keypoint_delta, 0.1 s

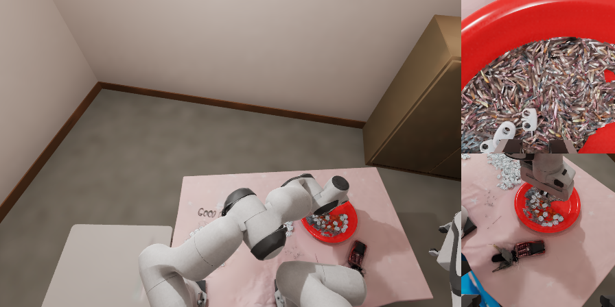R 642 829 227, -24 95 21, 66 0 75, 78. L 409 1167 463, 0 100 0, 95 0 32, 18. Camera 1199, -2 82 57, 100 2 0

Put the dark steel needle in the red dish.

R500500500 L498499498504501501495501498
